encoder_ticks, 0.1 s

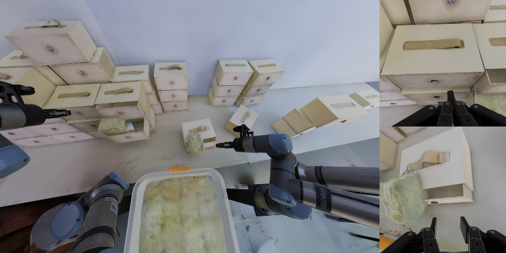R joints -27 -66 -150 -20 89 57, 299 -207 168, 28 48 -83, 15 -88 -46, 42. L joints -44 -50 -127 -60 65 34, 409 542 373, 65 6 -76, 8 -100 -1, 0. Camera 89 17 785, 49 -6 -87, -5 -100 4
1736,1297,342,1815,3056,2698,42,1543,1483,600,1364,2792,2430,0

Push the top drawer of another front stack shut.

1736,1297,342,1815,3056,2698,42,1281,1467,534,1538,2958,2207,0
